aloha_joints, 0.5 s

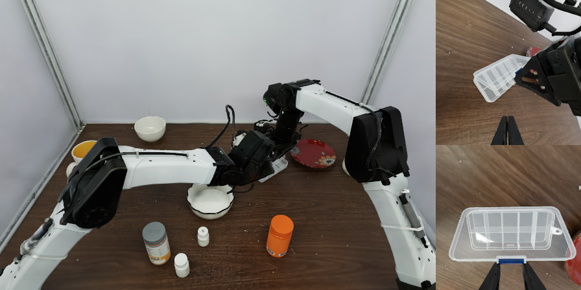R joints 24 138 130 -74 -2 -13, 453 -186 76, 10 8 -99, 61 -79 0, 24. L joints -61 139 114 -14 -26 -60, 378 -125 105, 72 -40 -56, -4 -84 54, 0. Camera -193 -8 648, 78 1 -63, 1 -100 0
[-1.062, 2.422, 1.997, -0.249, -0.445, -1.047, 0.00, 0.424, 2.415, 2.269, -1.294, -0.042, -0.228, 0.27]

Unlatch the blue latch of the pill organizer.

[-1.043, 2.597, 2.146, -0.249, -0.424, -1.033, 0.00, 0.422, 2.412, 2.265, -1.334, -0.030, -0.222, 0.21]
